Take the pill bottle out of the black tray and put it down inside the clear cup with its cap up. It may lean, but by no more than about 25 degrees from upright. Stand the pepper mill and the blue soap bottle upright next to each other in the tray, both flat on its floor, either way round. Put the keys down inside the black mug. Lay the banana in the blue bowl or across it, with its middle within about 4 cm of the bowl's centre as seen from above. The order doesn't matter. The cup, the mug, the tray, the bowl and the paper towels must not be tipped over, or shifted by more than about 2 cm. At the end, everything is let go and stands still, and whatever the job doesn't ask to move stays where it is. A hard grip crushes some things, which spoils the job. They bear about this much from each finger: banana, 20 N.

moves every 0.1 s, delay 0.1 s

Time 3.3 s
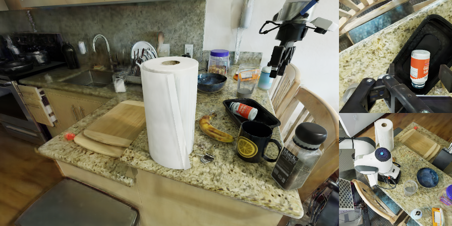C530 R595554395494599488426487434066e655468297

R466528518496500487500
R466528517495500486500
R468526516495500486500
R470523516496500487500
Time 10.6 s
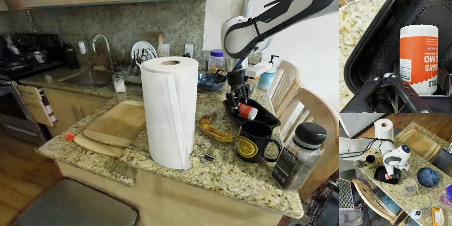C530 R574591399521595477425500434052e625482323

R501500500500500500484
R501500500499500500484
R501501500499500500484
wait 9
R501487499501499501490
R501474500503498502490
R501463500508495507490
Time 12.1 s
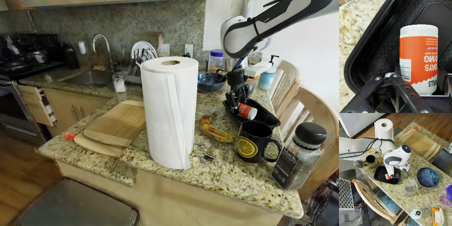C530 R573591399520595477425500434050e626481322

R501453500513492512490
R503451499517489516490
R507454495519488518490
R511463492520488519490
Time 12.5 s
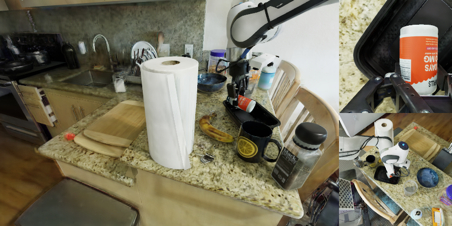C530 R571581402511599487430498429050e631477317

R513471490520487519490
R514479489519487520490
R512484489518487521490
R510487488516487522490
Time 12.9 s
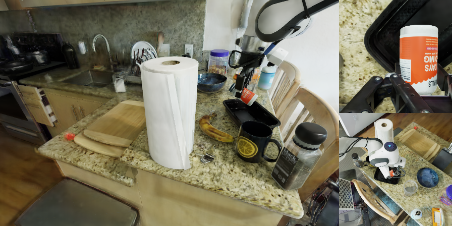C530 R572573404493600505439500420050e642471307

R509489488516487523490
R508490488516488523490
R507490488516488523490
R505490487515488523490
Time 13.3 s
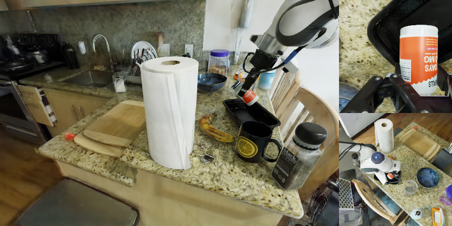C530 R573572404470594516450498414050e651468300

R503490487514487524490
R502490488513487524490
R502490489513488524490
R503489490513488523490
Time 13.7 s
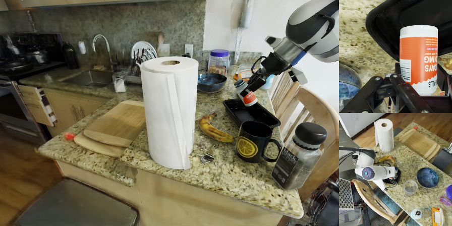C530 R573571404446582520461497408050e657468298

R502489490512488523490
R502489490510488523490
R501490489508487524490
R501491489507488524490
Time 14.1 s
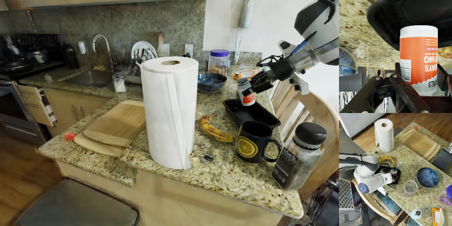C530 R573570404427565521472499404050e661468300

R500494490506489523490
R500501491505490521490
R499509491504490519490
R498518492503492515490
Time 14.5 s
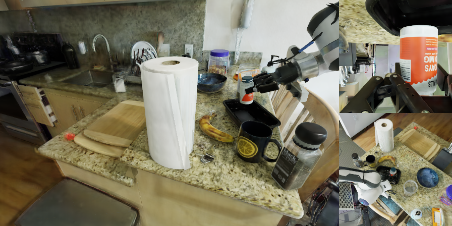C530 R574567403411543515483500401050e661469303

R497524493502493510490
R496525494501495506490
R496520496500496503490
R497516497
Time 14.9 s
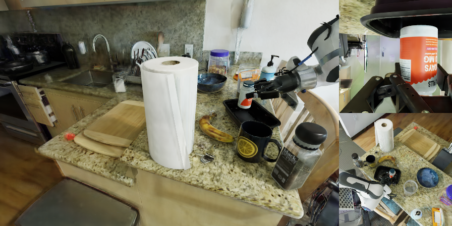C530 R574572402406532510489501401050e651470308

R499513498
R500511498
R501511497
R501511496
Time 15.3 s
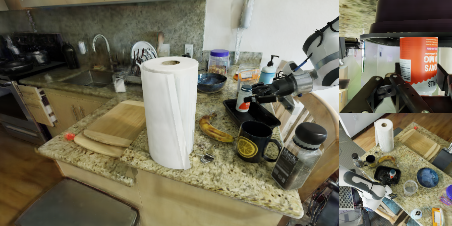C530 R573576402406532509491501400050e645471311

R501509496
R501506496
R501503496
R501501496
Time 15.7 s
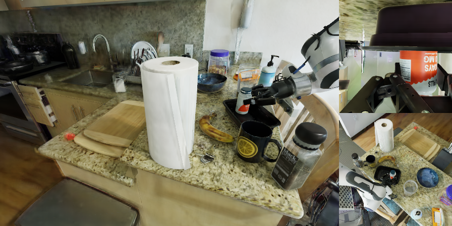C530 R573578402406532509491501400050e642472312

R500500495
R500500495
R500501495
R500501495
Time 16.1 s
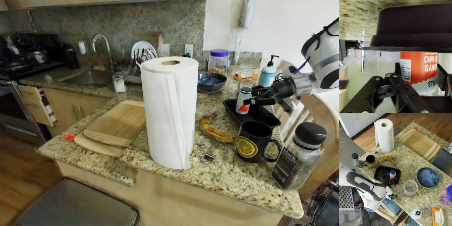C530 R573578402406532509491501400050e642472313

R500501496
R500501496
R500500498
hold
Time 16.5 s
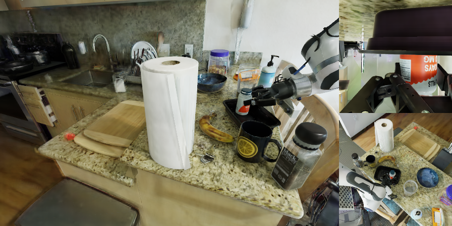C530 R573579401405532508491500400050e642472313

R500498500
R500498500
R500498500
R500498500
R500498500
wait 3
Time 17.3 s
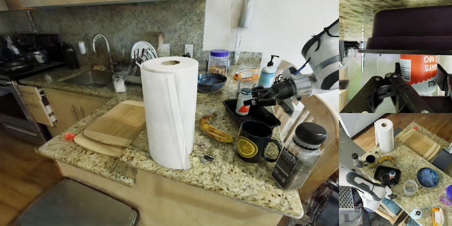C530 R573578401405531508491500400050e642472313

R500500499500500500516
R500500499500500500516
R500501500500500500516
R500501500500500500508
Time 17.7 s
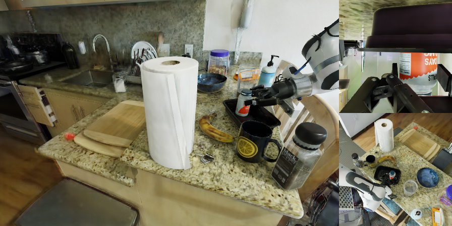C530 R573578401405531508491500400062e642472312

R501502500
R501502500
R500502500
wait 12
R501499500500500496500
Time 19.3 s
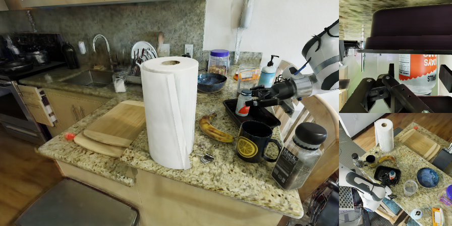C530 R573578401405531508491500400066e642472312

R501497501499500492500
R501495500499500487500
R500490499498499483500
R499484499498499480500
R500481499498500479500
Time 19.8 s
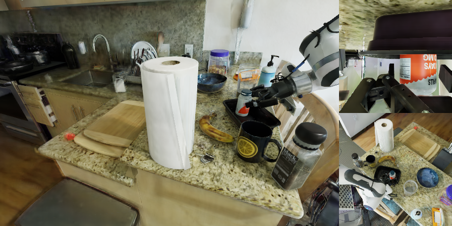C530 R574580401410542508491500400066e646471310

R501480500499500478500
R502480500499501478500
R503481501499501478500
R503482502499502479500
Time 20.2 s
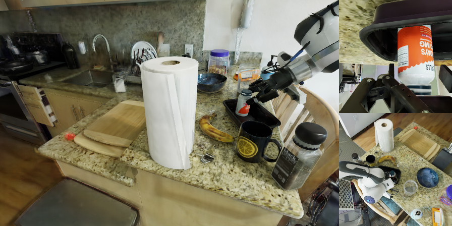C530 R574577400421561505492499400066e654469305

R502483503500502480500
R503484505500502481500
R504485506501502483500
R505485508501502484500
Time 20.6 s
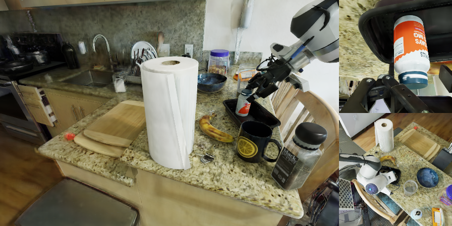C530 R574575399435576503493498400066e658468302

R505486508501502485500
R504486508501502486500
R502487507501502491500
R501488507501502495500
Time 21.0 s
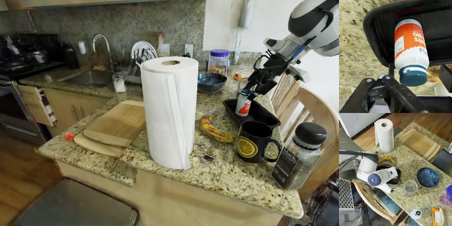C530 R575573399447585503492498400066e658468301

R502490506501502497500
R503491506
R502491506
R501491505
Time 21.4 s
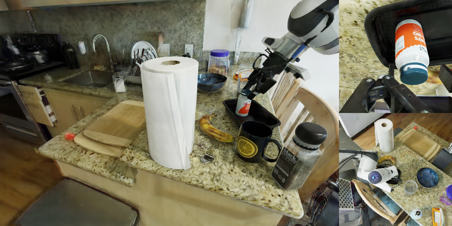C530 R575573400449586503491499400066e658468301

R500492504
R500494502
R500496501
R501498500
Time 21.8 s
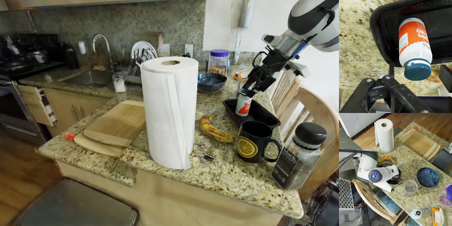C530 R575571401451587504490500400066e658468301

hold
hold
hold
hold
R500501499500499500460
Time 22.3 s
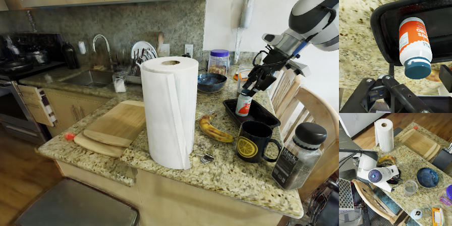C530 R575570401450587504490500400066e658468301

R500501499500499500460
R500501499501500500461
R500501500501500500470
R500501500501500500480
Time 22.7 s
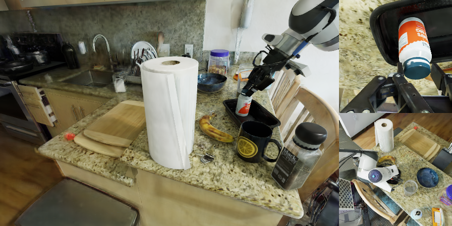C530 R575570401450587504491499400042e658468301

R500501500501500500484
R500501500501500500485
R500501500501500500484
hold
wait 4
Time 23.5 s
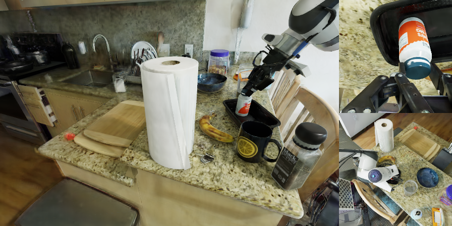C530 R575570401450587505491500400039e659468301

hold
hold
hold
hold
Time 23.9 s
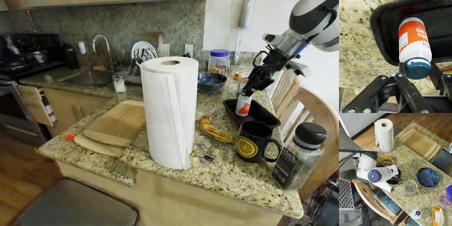C530 R575570401450587505490500400039e659468300

R500485500
R500469500
R503447506501499500490
R506428512501498500490
R513418522502498500490
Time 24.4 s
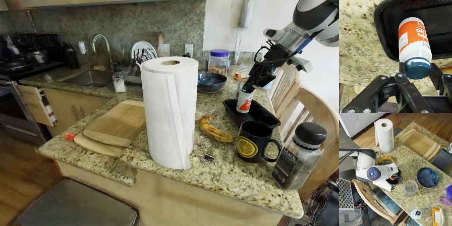C530 R576564402452587506493503400039e662468299

R518416530502498499490
R523423538503498498490
R524429543503498497490
R526437550503499497490
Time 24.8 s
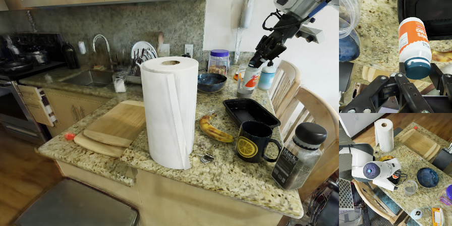C530 R581541409451586510496509400039e666468297

R527442556504500496490
R528449563503504495490
R526453568503508495490
R520465565501513496490
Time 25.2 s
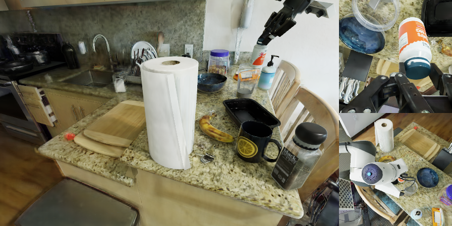C530 R591524424452586516493514401039e663468299

R513476562499517498490
R506486550497516499490
R498502540493518502490
R492515532490521504490
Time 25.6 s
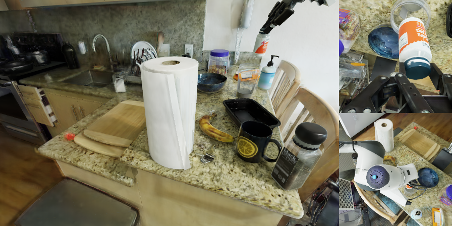C530 R598518439457587524479516404039e655469306

R487528521489519506490
R485536515490516506490
R484540509491513507490
R487531506493509506490
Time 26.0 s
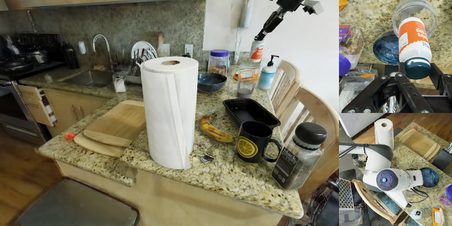C530 R596527444458588523464507407039e649471310

R490532504495506505490
R492534504497504504490
R493537503498503504490
R493529503499501504490
